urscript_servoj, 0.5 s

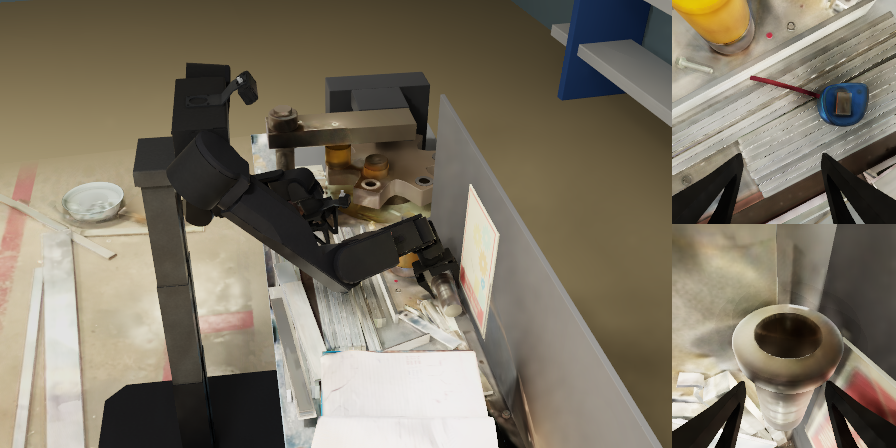R joints -46 2 46 -49 12 49 65, 558 -77 44, 38 -26 -89, 92 2 38, 63. L joints -7 -9 -24 123 6 2 -85, 288 85 121, 42 -22 -88, -44 -90 1, 62. Camera 68 -1545 1286, 12 82 -56, 99 -14 0
servoj([-0.8010, 0.0306, 0.8016, -0.8508, 0.2130, 0.8606, 1.1424]) # right
rq_move(95) # right
servoj([-0.1218, -0.1596, -0.4233, 2.1434, 0.0994, 0.0275, -1.4780]) # left
rq_move(96) # left

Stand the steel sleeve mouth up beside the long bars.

servoj([-0.8114, 0.0279, 0.8209, -0.8022, 0.2345, 0.8424, 1.0910]) # right
rq_move(96) # right
servoj([-0.1881, -0.2772, -0.2657, 2.1539, 0.2001, 0.1132, -1.4263]) # left
rq_move(161) # left
